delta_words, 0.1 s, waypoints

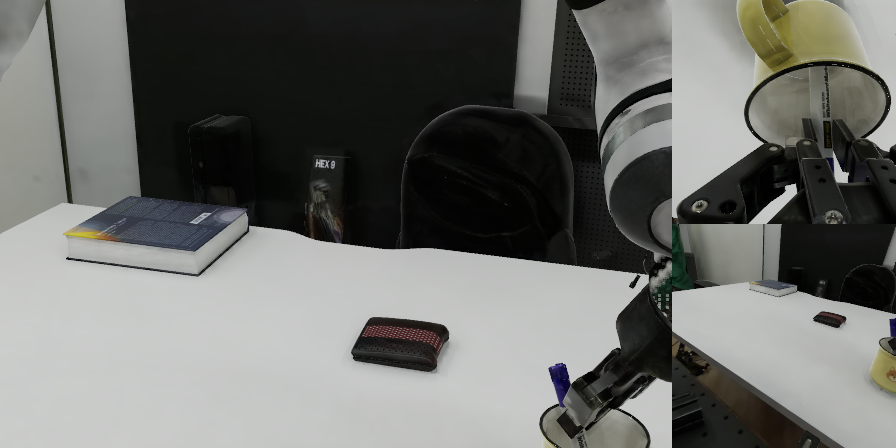R 221 429 648, -34 86 38, -77 -2 -64, 15. Camera 525, 0 35 94, 100 0 0

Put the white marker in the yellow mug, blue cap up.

R right 6 down 4 away 3 tipaway 1 cw 1 tipright 1 open 19
